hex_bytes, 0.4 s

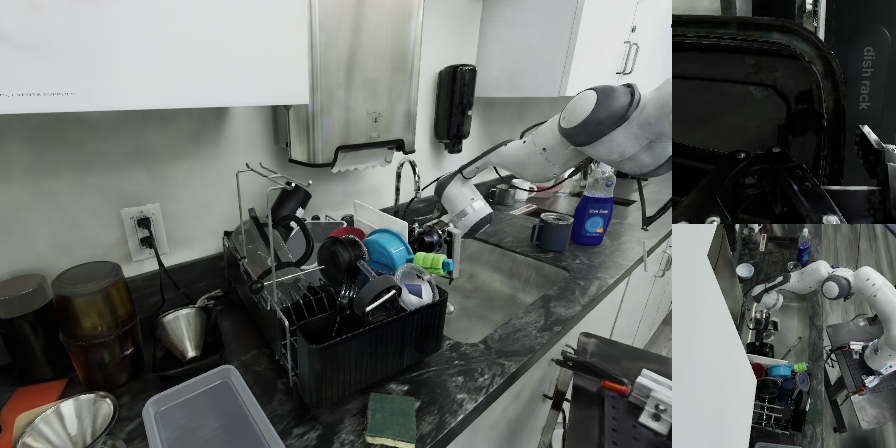R 126 401 804, -79 10 -60, -8 -99 -6, 52. Camera 622, 0 35 94, 100 1 0

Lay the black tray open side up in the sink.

7FE805802800800800699
